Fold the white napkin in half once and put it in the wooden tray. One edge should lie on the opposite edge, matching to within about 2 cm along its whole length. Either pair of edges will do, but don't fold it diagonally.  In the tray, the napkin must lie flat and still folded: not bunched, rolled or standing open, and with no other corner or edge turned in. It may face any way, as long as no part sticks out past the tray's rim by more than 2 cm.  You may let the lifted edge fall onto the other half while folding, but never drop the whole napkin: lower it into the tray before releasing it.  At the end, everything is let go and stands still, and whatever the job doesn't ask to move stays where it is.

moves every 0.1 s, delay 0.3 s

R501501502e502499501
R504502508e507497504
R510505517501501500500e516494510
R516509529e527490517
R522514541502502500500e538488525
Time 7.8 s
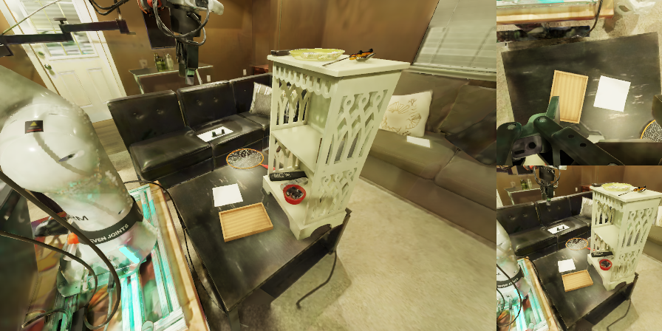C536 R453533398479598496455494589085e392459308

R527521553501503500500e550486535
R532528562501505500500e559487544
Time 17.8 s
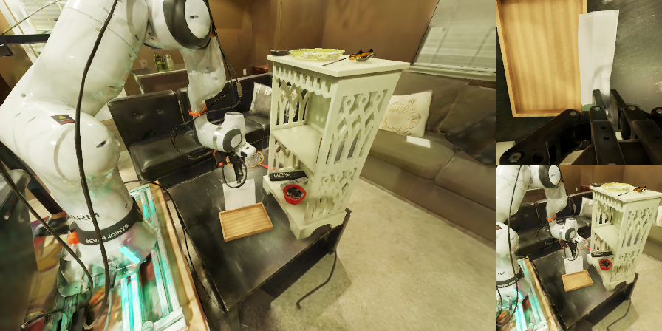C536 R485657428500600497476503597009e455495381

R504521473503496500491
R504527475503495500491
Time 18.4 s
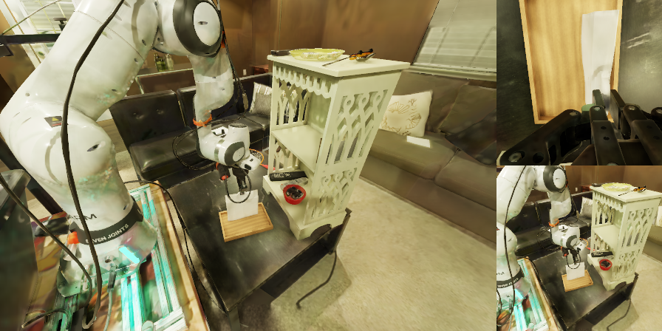C536 R488666414499600497475503597009e462500379

R506522487503496499491
R505520493504496499491
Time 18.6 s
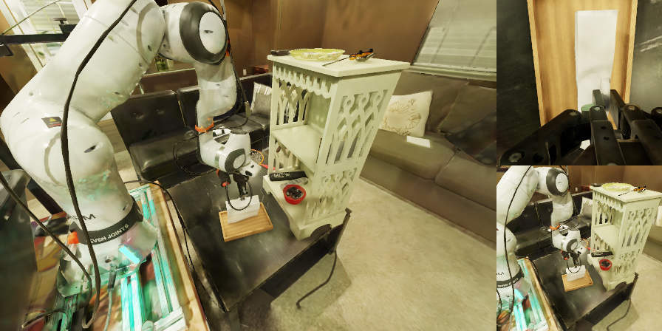C536 R489671409499600497475503597009e464504379

R505518498504496499491
R505517499504496499491
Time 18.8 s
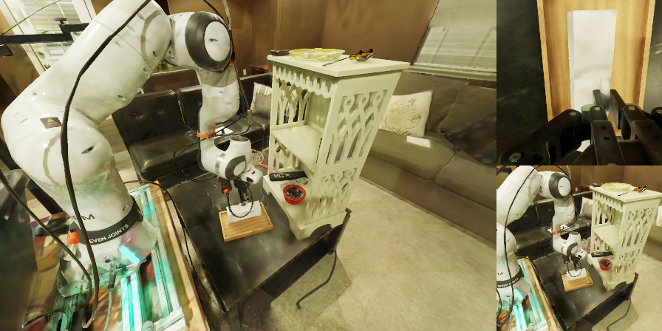C536 R489675405499600497475503597009e466507379

R504514500503496499491
R503512503503496499491
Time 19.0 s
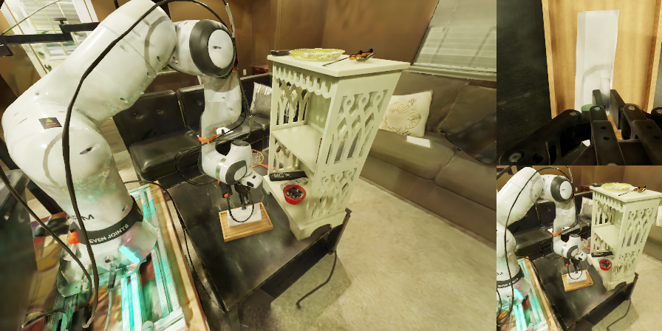C536 R490678404499600497475503597009e468510380

R502510505503496499491
R502509507503496499491
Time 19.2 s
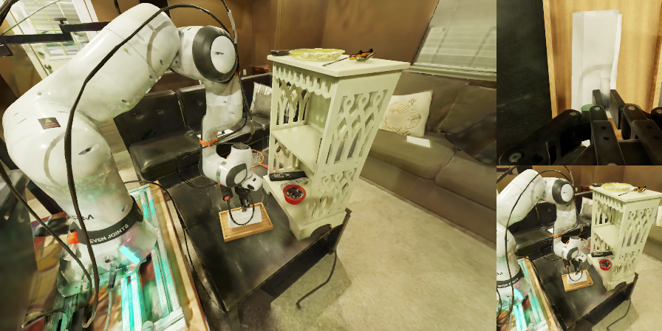C536 R490681403499600497475503597009e469513380

R501508507503496499491
R501508508503496499491
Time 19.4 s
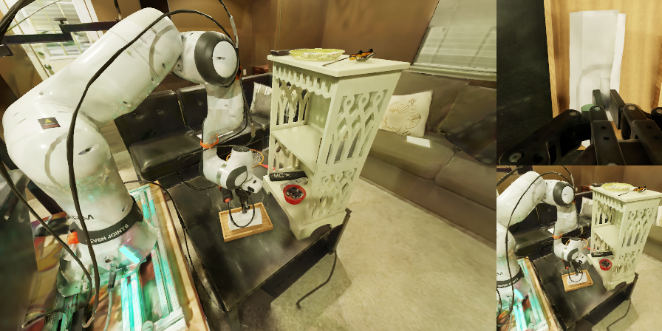C536 R490683403499600497475503597009e469515380

R500508508503497500491
R500506508504497500491
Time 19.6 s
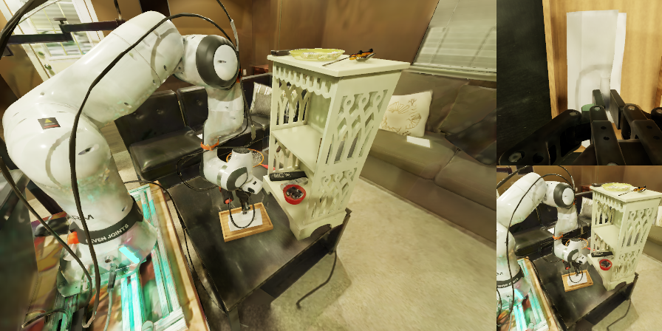C536 R490684403499600497475503597009e469516381

R499503507504497500491
R499501507504497500491
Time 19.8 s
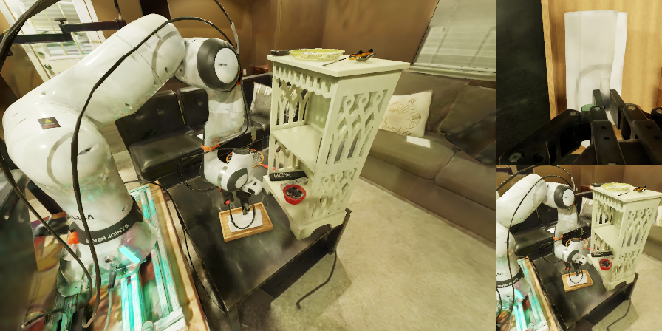C536 R491686403499600497475503597009e469518381

R499499507504497500491
R499497507503497500491
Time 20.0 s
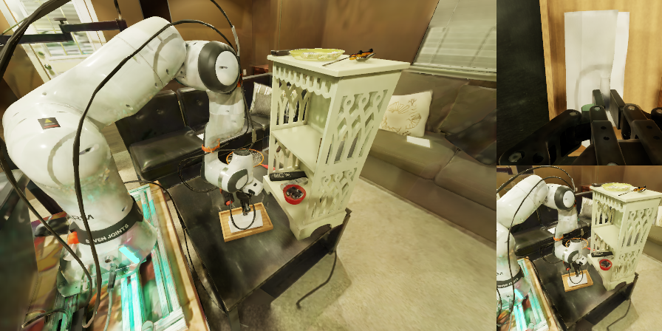C536 R491687403499600497475503597009e470519381

R498497506503497500491
R498497505503497500491
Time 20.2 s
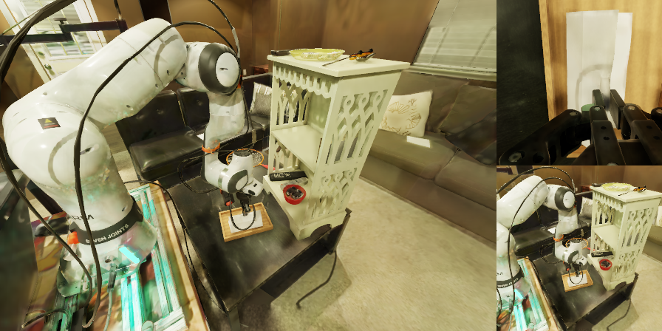C536 R491687403499600497475503597009e470519381

R498498503502498500491
R498498500
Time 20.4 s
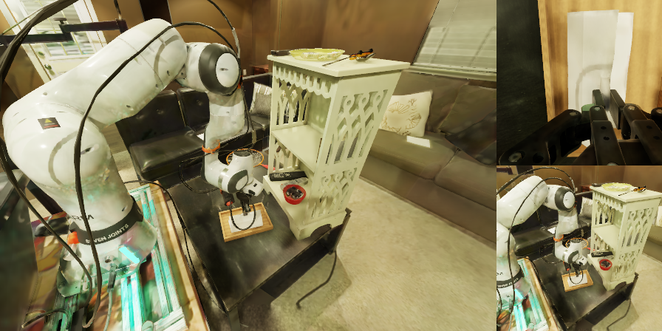C536 R491687404500600498474502596009e470519381

R498499498
R497499498
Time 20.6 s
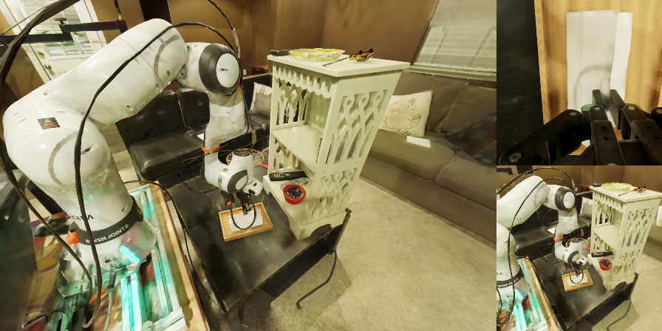C536 R491687405500600499472501596009e470519381

R497499498
R498499498
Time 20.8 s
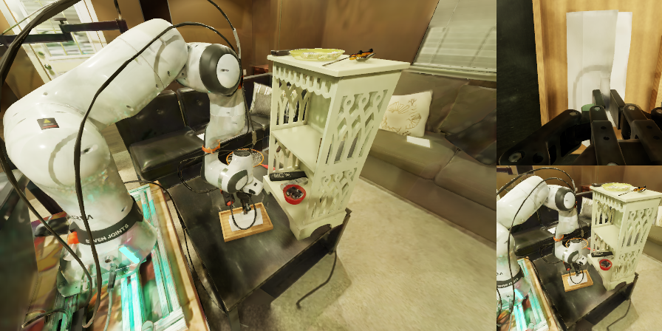C536 R491687406500600500472500596009e470519381

R499499499
hold
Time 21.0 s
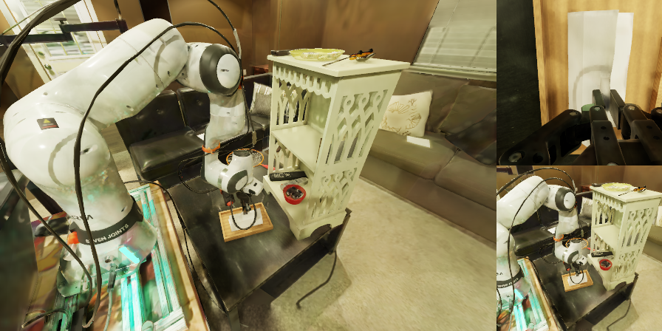C536 R491687405500600500472500596009e470519380

hold
hold
